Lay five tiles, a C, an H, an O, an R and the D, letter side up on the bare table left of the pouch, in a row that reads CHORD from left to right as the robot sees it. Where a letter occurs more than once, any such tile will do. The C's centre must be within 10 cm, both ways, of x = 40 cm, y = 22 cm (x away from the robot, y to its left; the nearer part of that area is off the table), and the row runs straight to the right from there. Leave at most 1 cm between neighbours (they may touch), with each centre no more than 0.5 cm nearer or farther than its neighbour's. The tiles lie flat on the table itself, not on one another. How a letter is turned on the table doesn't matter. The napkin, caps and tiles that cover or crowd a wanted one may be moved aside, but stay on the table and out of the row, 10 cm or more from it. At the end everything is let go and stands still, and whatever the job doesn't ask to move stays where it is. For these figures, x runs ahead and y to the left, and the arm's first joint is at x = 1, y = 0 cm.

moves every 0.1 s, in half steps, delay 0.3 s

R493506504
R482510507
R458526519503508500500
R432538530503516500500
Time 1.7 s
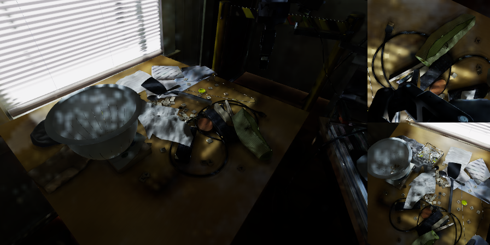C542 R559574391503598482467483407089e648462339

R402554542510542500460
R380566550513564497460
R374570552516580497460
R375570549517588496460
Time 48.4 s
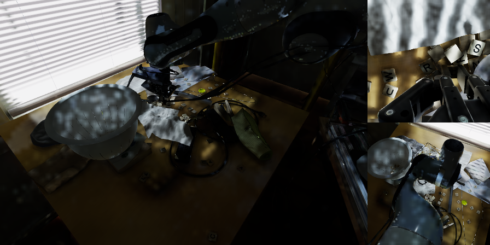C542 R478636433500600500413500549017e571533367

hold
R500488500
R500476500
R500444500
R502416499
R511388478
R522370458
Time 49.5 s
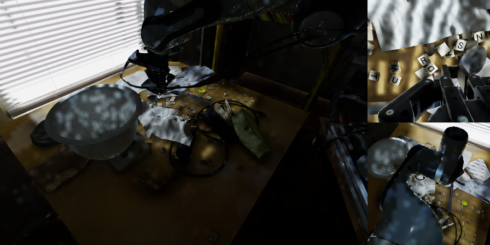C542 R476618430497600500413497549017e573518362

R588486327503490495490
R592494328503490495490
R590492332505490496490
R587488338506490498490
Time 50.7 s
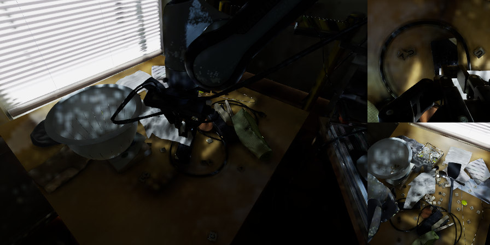C542 R502611354502600498406502533017e595478330

R546490351504494505490
R540496353504496505490
R532520372504498505490
R523544390504500505490
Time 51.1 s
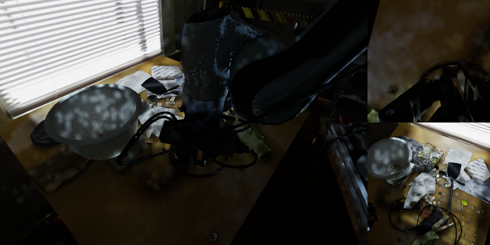C542 R513611324502600498404502527017e604473324

R508570428505502503490
R496590457505504503490
R480594485505504503490
R472592497503506503490
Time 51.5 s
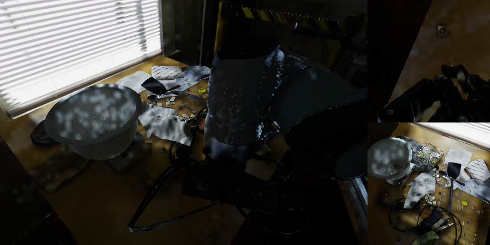C542 R520615305501600498403502524017e606472319

R466576502503506503490
R463560502
R460544502
R459536500
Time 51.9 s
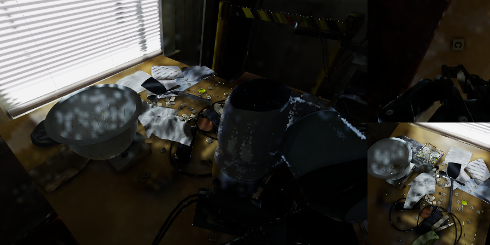C542 R524627300501600500403501524017e601476315

R459528500
R459524500
R459520500
R459518500
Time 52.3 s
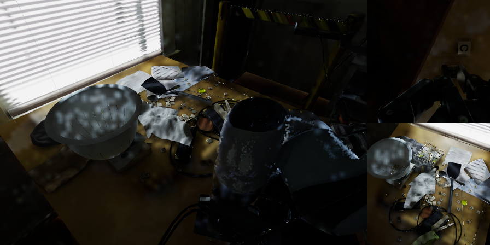C542 R524633301501600501403501525017e597480312

R459514500
R459512500
R460510499
R462510501
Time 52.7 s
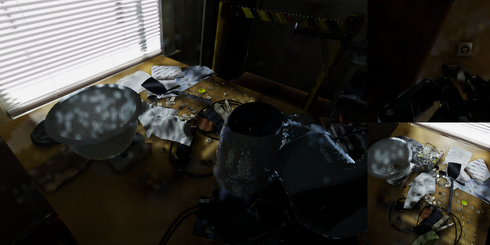C542 R524635301501600501403501526017e596481312

R462510501
R464510501
R474508500
R486504499
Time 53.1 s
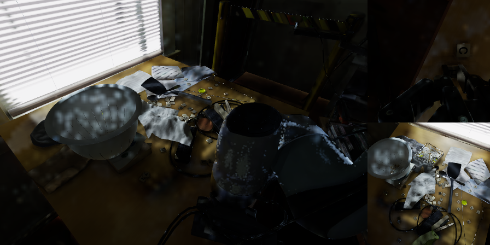C542 R523635301501600500403500526017e595481312

R495500497
R500496497
R504494499
R506494501
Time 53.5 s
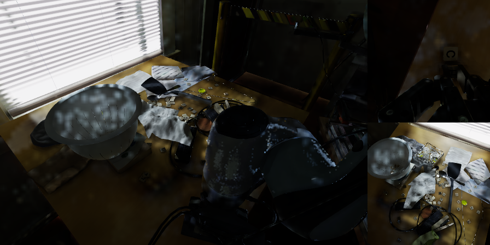C542 R518637301500600500403500526017e593483311

R506496501
R506496501
R506496501
R506496501
R506496501
R506496501
R506496501
R506496501
R506496501
R506496501
R503496500
hold
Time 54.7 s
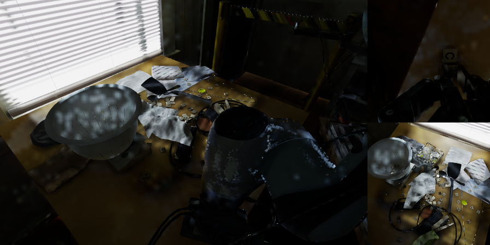C542 R518637301500600500403500526017e593484311

hold
hold
hold
hold
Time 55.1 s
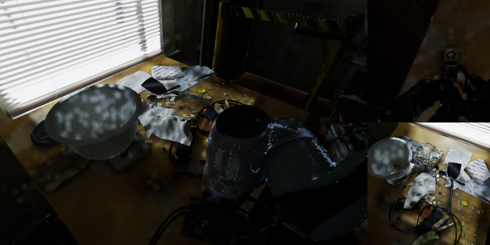C542 R519636301500600500403500526017e593483311

R500502500500500500514
R500502500500500500512
R500502500500500500512
hold
hold
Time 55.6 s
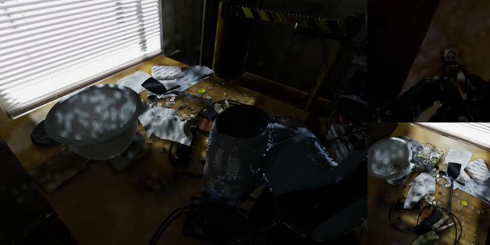C542 R519636301500600500403500526021e593483312

hold
R500492500
R500480500
R498448501
R498416504
R495382522503492500500
R493362542504484502500
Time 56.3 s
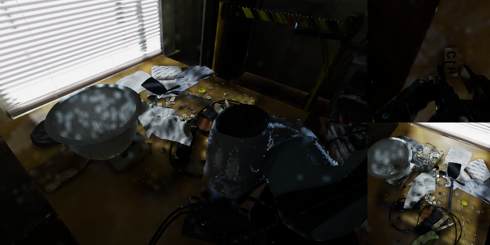C542 R519635300500600500403500526029e595481312

R485372582507476502471
R480392615507470502471
R471432651510462502474
R464464673510458502484
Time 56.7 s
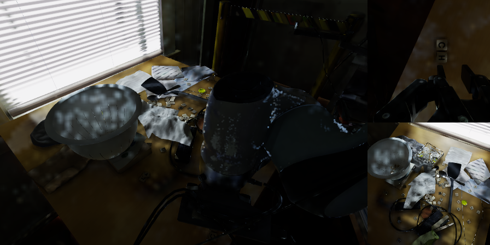C542 R517621303500600500402500522028e601476315

R458488685513452503493
R452500687513448503500
R443502685515444503500
R433504683517442504500
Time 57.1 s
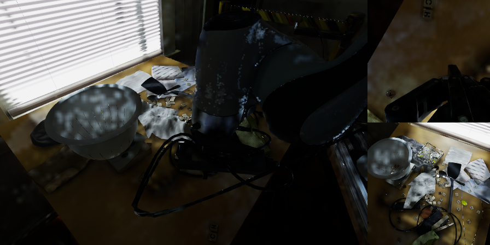C542 R512609326498600502400498502000e606471325

R426510683518440506500
R424514685518438506500
R423516686518440506500
R420518686518440506500
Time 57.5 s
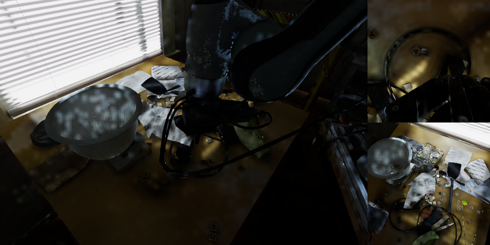C542 R508607350496600504403497478000e604472331

R418518684515444506500
R417518682515446506500
R417520682512450505500
R414520682512454505500
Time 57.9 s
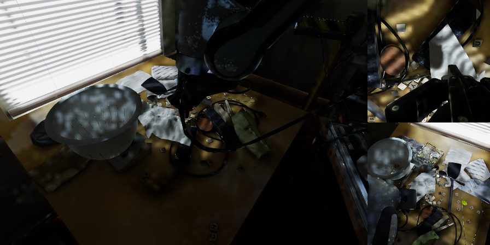C542 R501607377492599509413497450000e598476338

R416534678509460505500
R418546674508466504500
R428576648504476502500
R436600623503486500500
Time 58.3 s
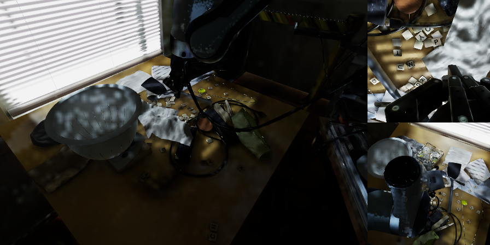C542 R493606403487598512428499430000e592483348

R445614584500492500500
R454620554
R460606530
R465588521
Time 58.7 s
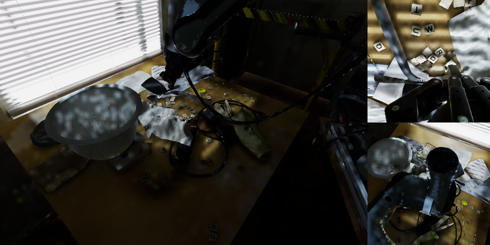C542 R487614424484598513437500423000e585494358

R470566520
R473550520502500506500
R475538520502500506500
R478532521502500506500
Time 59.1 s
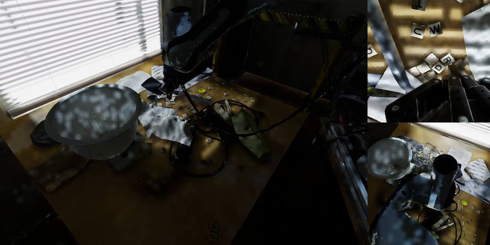C542 R485628427487598511438500422000e579505363

R480528519502500506500
R481526518502500506500
R481522515502500506500
R481520515504498505500
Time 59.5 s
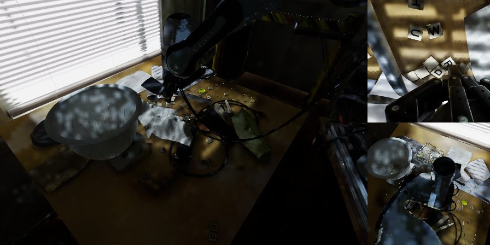C542 R484632428486598511437500422000e577508363

R481518515504498505500
R483518517504500505500
R483518517504500505500
R486516514
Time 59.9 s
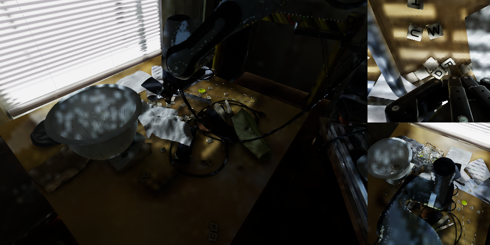C542 R484633428486598511437500422000e577509364

R490512510
R495506507
hold
R500496500
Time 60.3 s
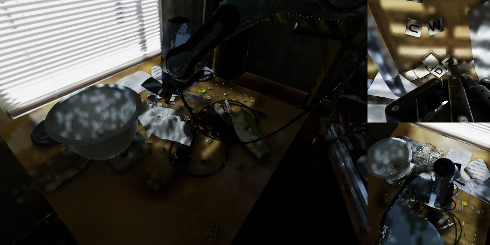C542 R482634429485598512437500422000e576511364

R502494499
R503496497
R504498499
R506498498
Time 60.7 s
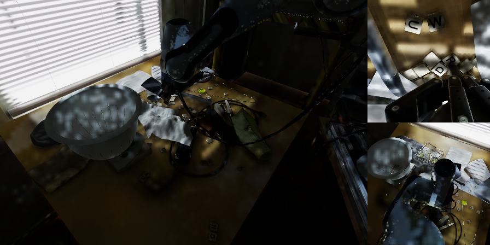C542 R481635430484598513437500422000e576512365

R506498498
R506498498
R506498498
R506498498
R506498498
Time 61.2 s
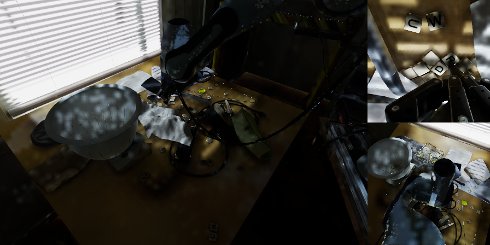C542 R481635430484598513438500422000e576512365

R506498498
R506498498
R506498498
R503498497
R503496497
R502496499
R502496499
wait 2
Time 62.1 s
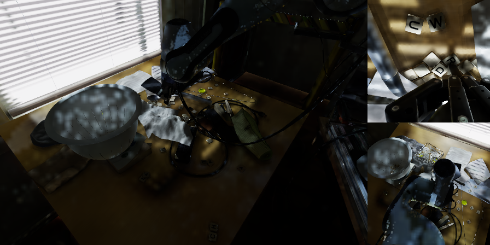C542 R482635430484598513438500422000e576512365

hold
hold
hold
R502504499
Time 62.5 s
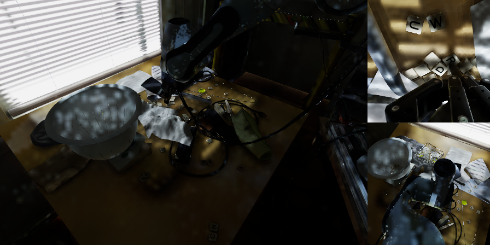C542 R482635430484598513437500422000e576511365

R502508499
R502512499
R500516500
R497514500
R496512501
R494510502
R493510504
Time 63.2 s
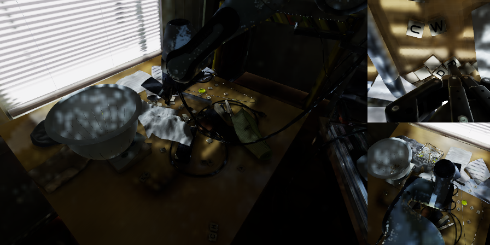C542 R483636429485598513437500422000e576511365

R493508504
R494508505
R494508505
R494508505
R494508505
R495508504
R498506501
R502506499
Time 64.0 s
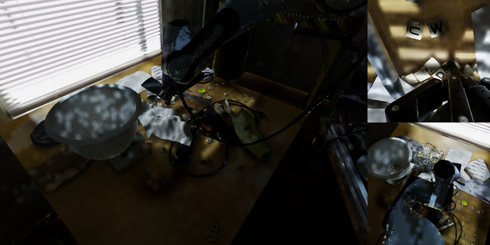C542 R483636429485598513437500422000e576512365

R508506494
R514504489
R524506482
R532504476
R541506468
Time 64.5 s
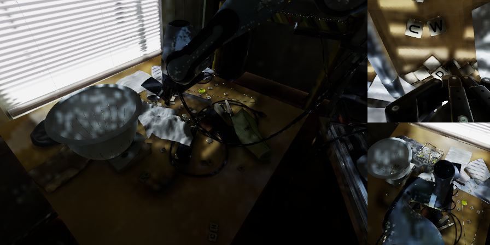C542 R482636430484598513437500422000e576512365

R552506462
R560506456496500495500
R566506451495500494500
R566506451494500492500
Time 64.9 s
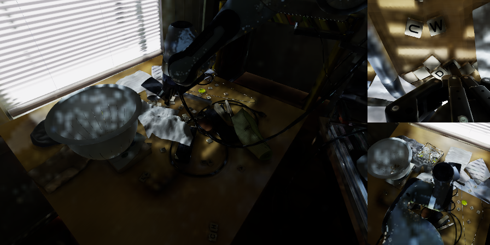C542 R482636429482597515437500422000e576511364

R563506453494500492500
R555506460494500492500
R547506466495500494500
R540506470495500494500
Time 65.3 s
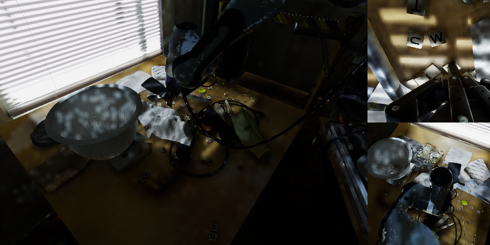C542 R485636427481597515437500422000e577508363

R537506472495500494500
R535506474495500494500
R535506474495500494500
R535506474495500494500
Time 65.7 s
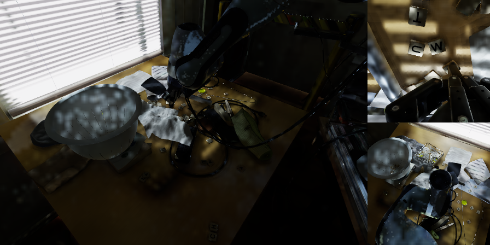C542 R487636426481597515437500422000e578506363

R535506474495500494500
R518496488495500494500
R502486499495500494500
R502480499495500494500
R502472499495500494500
R503470500492514494531
R507470499489530493531
R509472498485552491528
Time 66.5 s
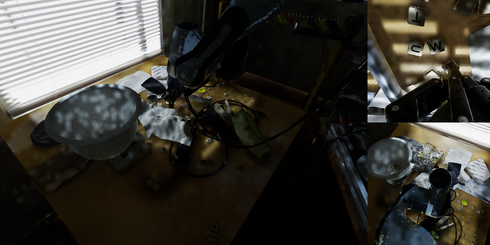C542 R487635426482597514437500422000e578506363

R509476495482568491519
R505482491481578490510
R502492490480582491500
R498500491480584491500
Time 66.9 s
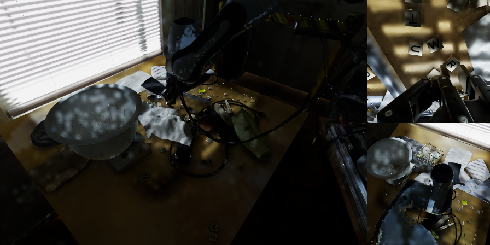C542 R488633426486598513426498433025e578506362

R498504494480586491500
R496506495481578492500
R495506497482570491500
R493502495488546495500
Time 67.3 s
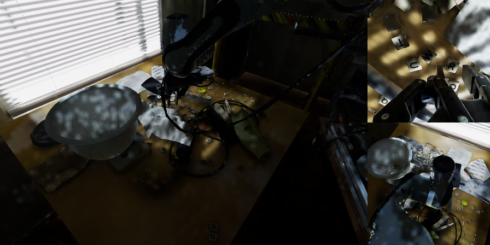C542 R489633425495600508405497469032e576509360

R492500494492526496500
R491494492493514498500
R494490489493508498500
R495486491494506499500
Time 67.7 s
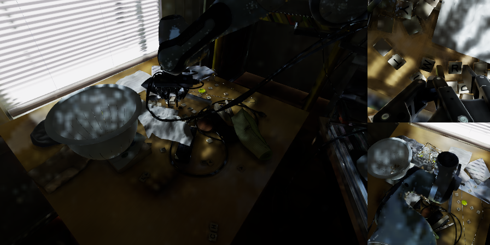C542 R489636426499600503400499500032e574513361

R498484491494504499500
R498484491494502499500
R499486493
R499490493
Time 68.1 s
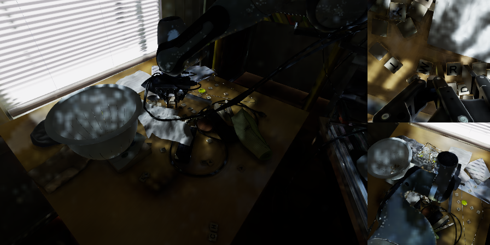C542 R488636426500600502400500504032e573515361

R502494496
R503498497
R504498499
hold
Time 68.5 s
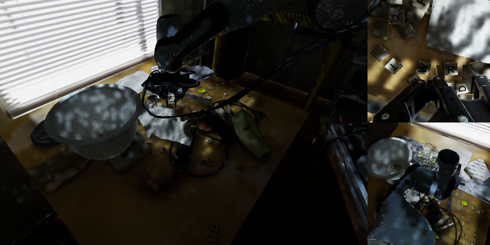C542 R488635425500600500400500505032e573515360

hold
hold
hold
hold
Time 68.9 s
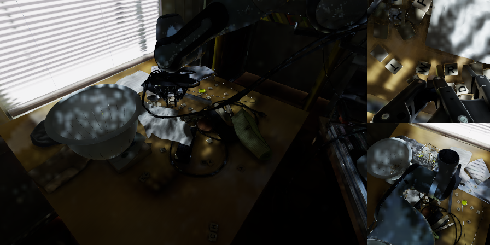C542 R488635425500600500400500505032e573515360

hold
hold
hold
hold
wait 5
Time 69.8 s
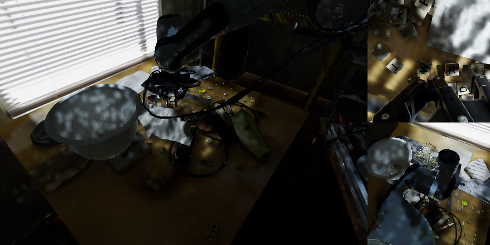C542 R488635425500600500400500504032e573515360

hold
hold
hold
R496508501500498500500
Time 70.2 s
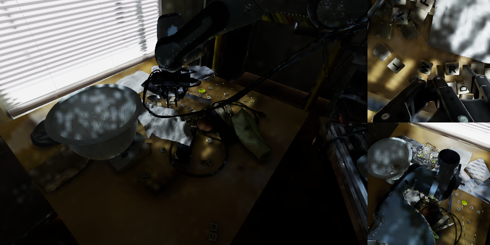C542 R489634425500600500400500504032e573514360

R496514501500494500500
R494514502
R497516503500494500500
R497518505500494500500
R498518507
R496516508
R496514508
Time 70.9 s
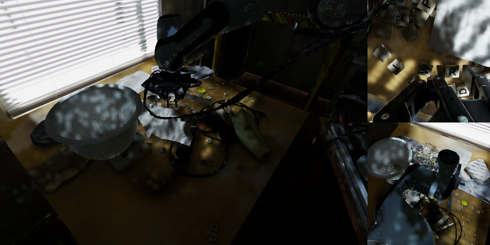C542 R489635424500600499400500502032e573514360

R494514508
R494514508
R494514508
R494512508
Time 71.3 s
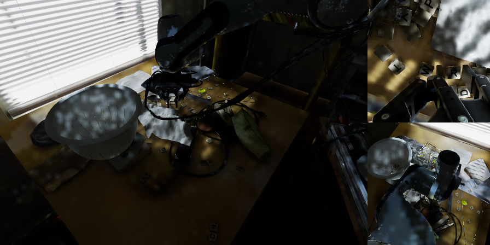C542 R489635424500600498400500500032e573514360

R492510509
R492506509
R491502508
R494500505
R497498503
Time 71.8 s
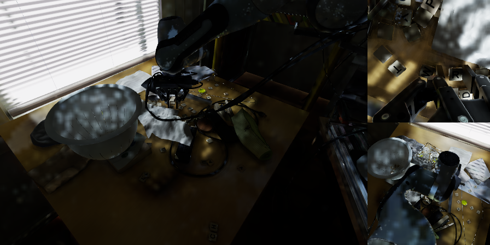C542 R489637424501600498400501500032e573515361

hold
hold
hold
hold
